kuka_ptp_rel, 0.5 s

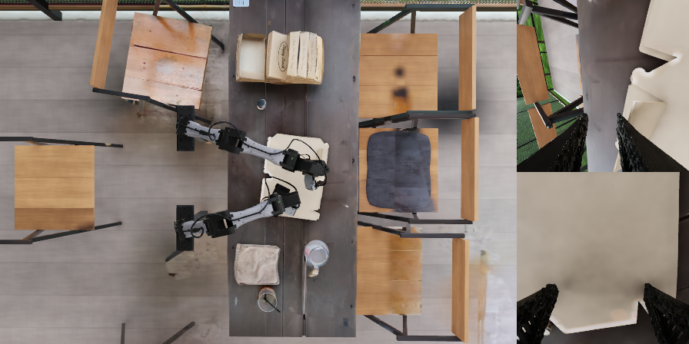R joints 17 129 101 -59 -2 42, 421 -92 27, 4 5 -100, -43 -90 -6, 94. L joints -19 144 124 -25 -6 77, 628 42 83, 70 -12 -71, -71 1 -70, 34. Camera 352 33 2029, -1 0 -100, 100 1 -1

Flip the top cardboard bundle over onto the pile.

L: PTP_REL {A1 0.05, A2 2.46, A3 0.46, A4 3.68, A5 0.10, A6 -0.27}
L: GRIP(34.6)
